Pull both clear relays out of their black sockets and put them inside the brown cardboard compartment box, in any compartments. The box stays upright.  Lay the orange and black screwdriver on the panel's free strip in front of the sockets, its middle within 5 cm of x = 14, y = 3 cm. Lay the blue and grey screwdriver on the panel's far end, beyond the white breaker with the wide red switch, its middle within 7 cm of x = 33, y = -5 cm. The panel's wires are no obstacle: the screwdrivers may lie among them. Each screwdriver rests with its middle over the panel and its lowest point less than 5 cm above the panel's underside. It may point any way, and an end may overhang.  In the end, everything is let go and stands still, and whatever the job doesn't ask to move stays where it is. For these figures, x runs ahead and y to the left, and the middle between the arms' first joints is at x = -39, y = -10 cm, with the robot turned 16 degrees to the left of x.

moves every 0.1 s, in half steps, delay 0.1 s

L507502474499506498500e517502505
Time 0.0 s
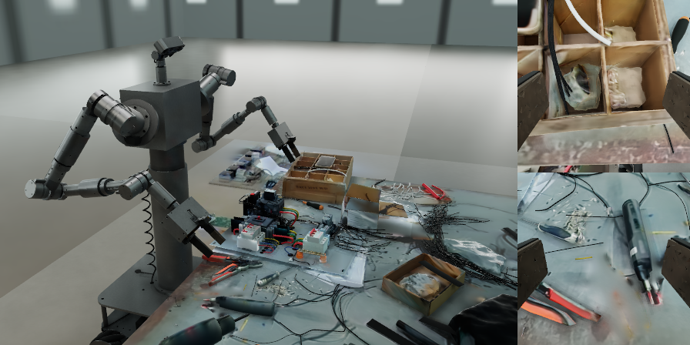C520 R470685573572564474466500406078e332658625 L545681778552582478465497406078e442675825

R503498503 L522510409497520499500e563504515
R503498503 L531518335497538499500e627504526
L529532300503548497500e672490528
L521552309512546498500e696468524
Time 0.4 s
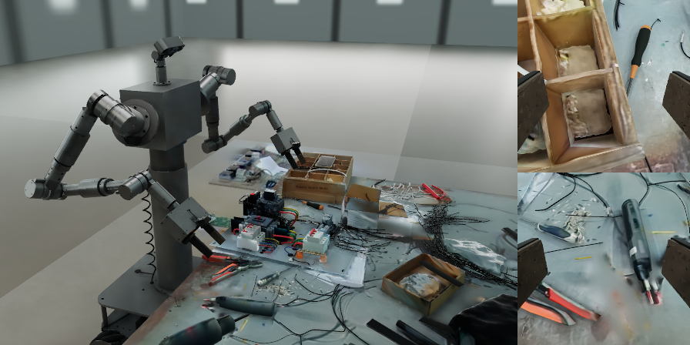C520 R470685573572564473466500406078e332658625 L548683759549582469451496413078e454675828

L526570352521538499500e705444514
L546582406528528496500e694422507
L561578463528514496500e661414503
L572556504524502495500e618422501
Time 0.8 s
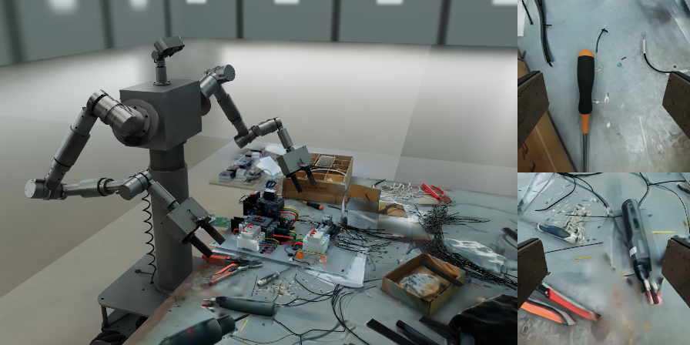C520 R470685573572564473466500406078e332658625 L555700725540586469427509432078e498663831

L554532512516498496500e568448499
L529512510506498498500e526478501
L506506504
L501504502
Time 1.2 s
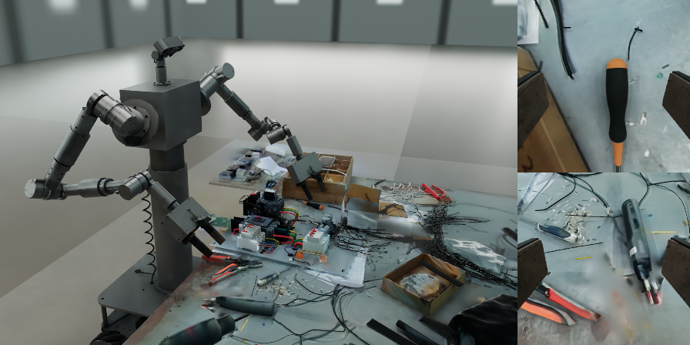C520 R470685573572564473466500406078e332658625 L565705727543587477428518433078e512653831

L499504503
L500504504
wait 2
R505506502501498502500e504506494
R518526515502488506500e517516477
R534550528502478512500e533530456
R548566538502468516500e555542435
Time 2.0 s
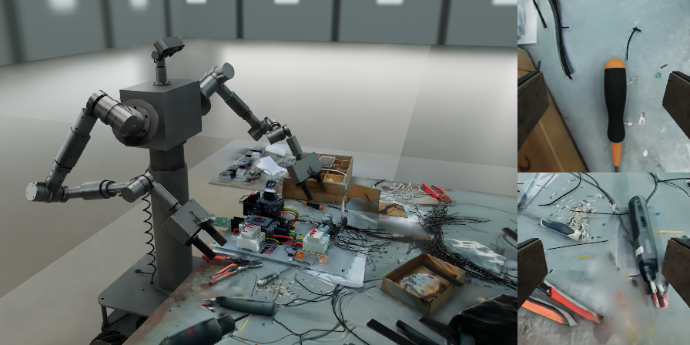C520 R472687574572565476469499405078e334659623 L565706727543588477428518433078e512653831

R559572544501458521500e573546420
R569576547500450523500e596550407
R574568545496444523500e613542401
R571554538494442524500e624532401
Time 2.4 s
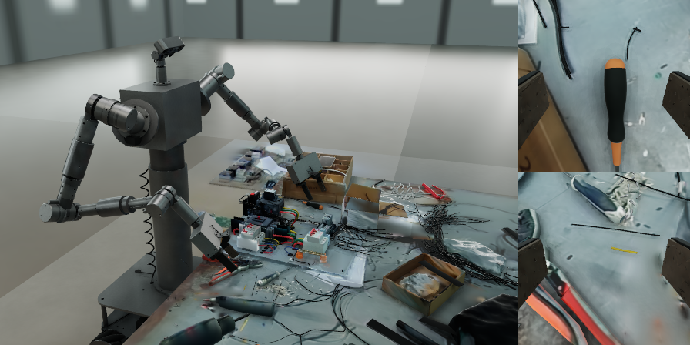C520 R485705585563578501505497400078e352670604 L565706727543588477428518433078e512653831

R572538527492440524500e640520400
R570518511491442522500e645504406
R566500499491448521500e642490416
R558482489490454519500e633478428
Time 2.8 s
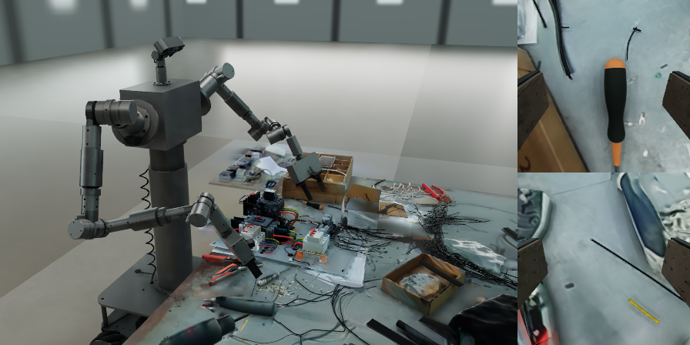C520 R498713590542588520547497412078e380673585 L565706727543588477428518433078e512653831

R549470484491458516500e618470439
R541466483493468511500e594468455
R531468485496478508500e569472468
R517480489498486505500e542482480
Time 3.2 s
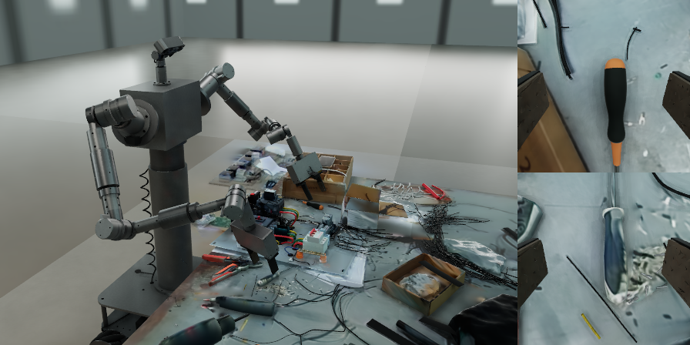C520 R507708587526593524570499429078e402668573 L565706727543588477428518433078e512653831

R508492497e517492494
hold
hold
hold
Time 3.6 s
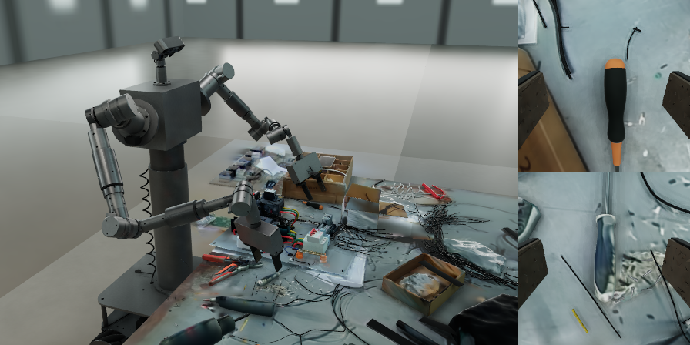C520 R509706586524594525573499432078e406666571 L565706727543588477428518433078e513653830

hold
R499508498500502500494 L499504498510498511494
R499518498500504500494 L498510501520494520494
R499522498500504500488 L499508498522494524488
R499522498500504500488 L498508494520496525488
R498522501500502500488 L499512496518494525488
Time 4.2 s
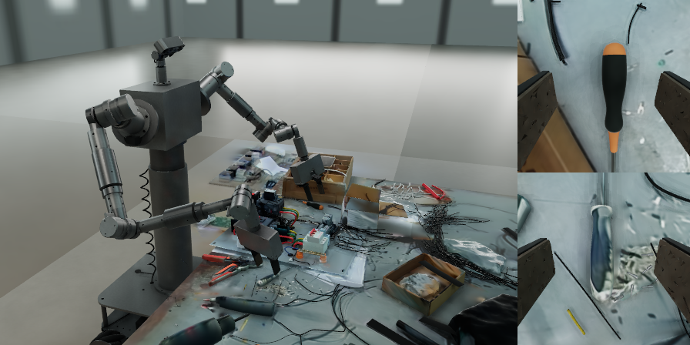C520 R509709585525594524572499430066e405667571 L564708727529595491428516432065e519651821

R500522500500500500488 L497518497518494525488
R500520500500500500488 L499520496509496514488
R500522500500500500488 L500522494504498505488
R500522500500500500492 L499526498503500501491
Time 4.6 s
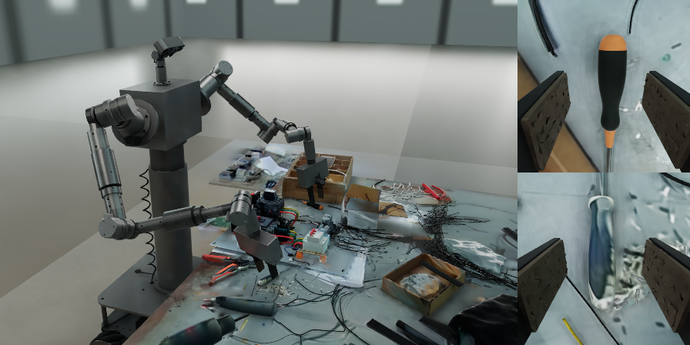C520 R509714585525594523571499430048e403667572 L564712727516599502429513431046e523649811

R500522500 L500528500501500502495
R500518500 L500524500
R500516500 L498522501
R500512500 L498516501
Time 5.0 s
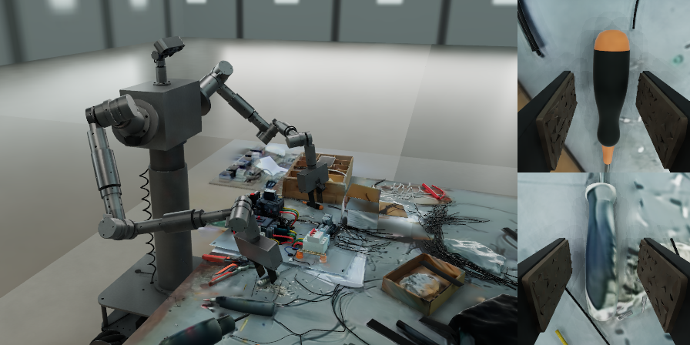C520 R509718585525594523571499430044e402668573 L564717727515599502429512431040e522651810

R500506500 L500510500
R500502500500500500494 L500504500500502500494
R500502500500500500494 L500500500500502500494
R500500500500500500488 L500500500500500500488
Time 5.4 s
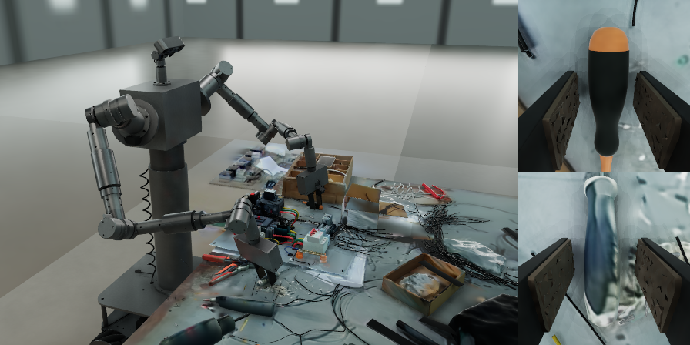C520 R509719585525594524571499430040e402668573 L564719727515599502428512431035e522651810

R500500500500500500488 L500500500500500500488
R500500500500500500488 L500500500500500500488
R500500500500500500488 L500500500500500500488
R500500500502500499488 L500500500500500500488
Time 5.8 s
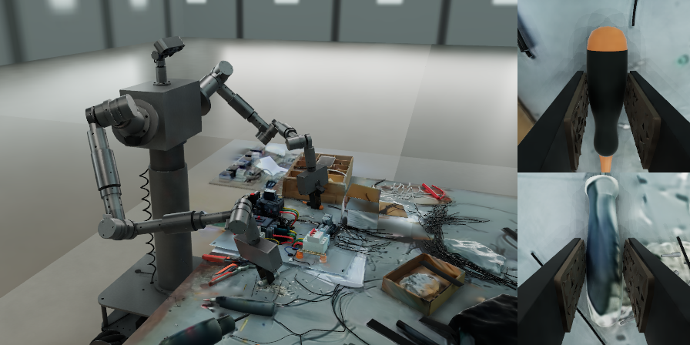C520 R509720585525594524571499430024e402668573 L564719727515599502428512431023e522651810

R502500499500500500488 L500500500500500500494
R500500500500500500494 L500500500500500500494
R500500500500500500494 L500500500500500500494
R500492500500500500494 L500490500500500500504
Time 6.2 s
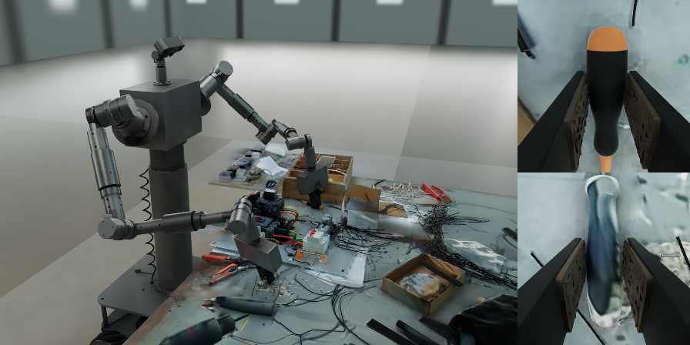C520 R509720585525594524571499430023e402668573 L564719727515599502428512431023e522651810

R500484500500500500504 L500478500
R500480500 L499474498
R500480500 L502474499
R500480500 L500474500
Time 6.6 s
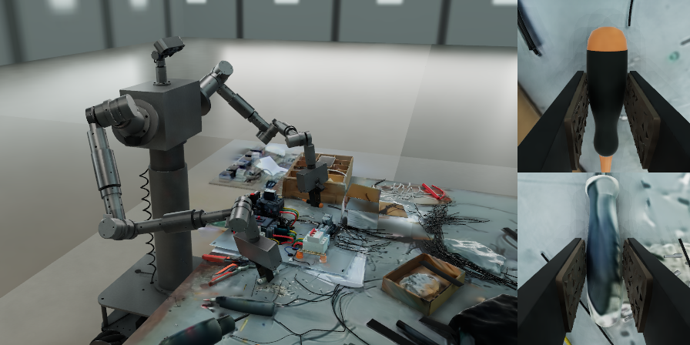C520 R508718585524594524571500430023e402668573 L564717727515599502428512432023e522651810

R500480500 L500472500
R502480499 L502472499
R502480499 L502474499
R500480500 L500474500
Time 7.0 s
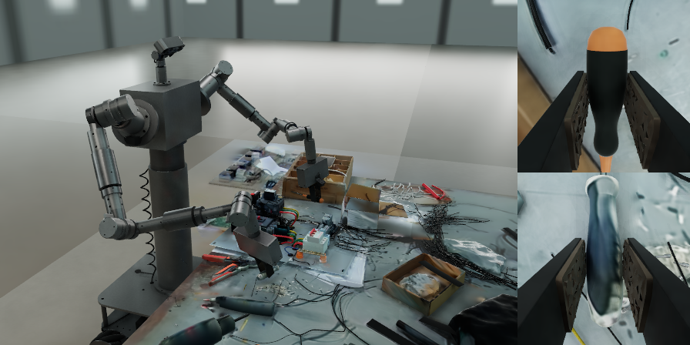C520 R508714586524594524571500430023e404668573 L564710727515599502428512432023e524649810

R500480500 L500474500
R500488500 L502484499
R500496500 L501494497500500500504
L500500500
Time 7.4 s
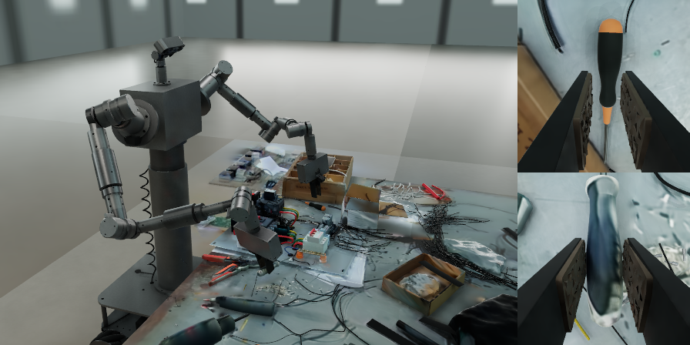C520 R508711586524594524571500430023e404667572 L564706727515599502428512432016e525648810

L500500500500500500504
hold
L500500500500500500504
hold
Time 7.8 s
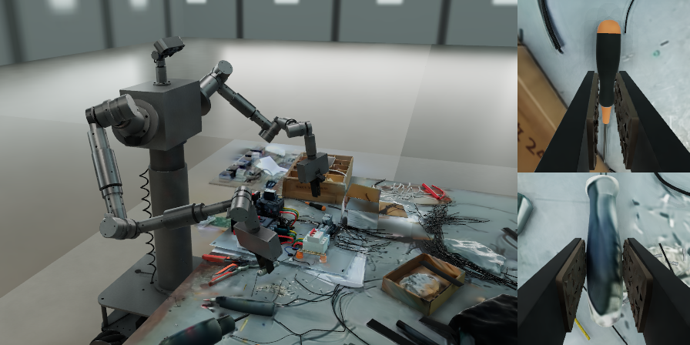C520 R508710586524594524571500430023e404667572 L564706727515599502428512432008e525648810

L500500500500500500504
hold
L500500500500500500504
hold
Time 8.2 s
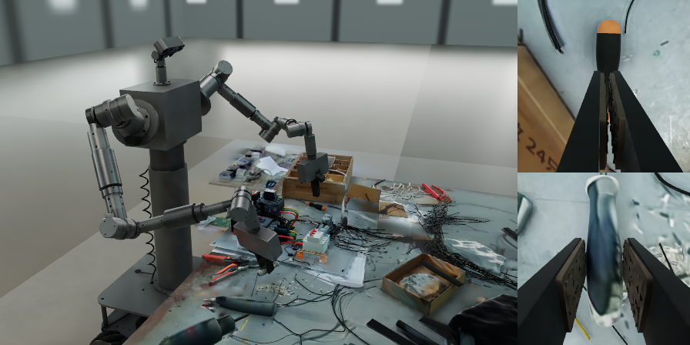C520 R508710586524594524571500430023e404667572 L564706727515599502428512432002e525648810

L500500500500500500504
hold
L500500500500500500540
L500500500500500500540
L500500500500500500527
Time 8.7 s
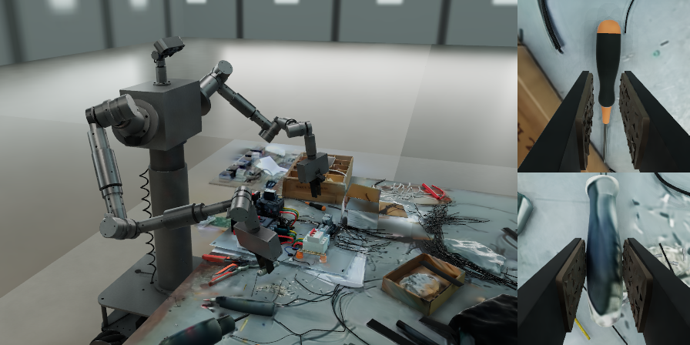C520 R508710586524594524571500430023e404667572 L564706727515599502428512432028e525648810

L500500500500500500505
hold
hold
hold
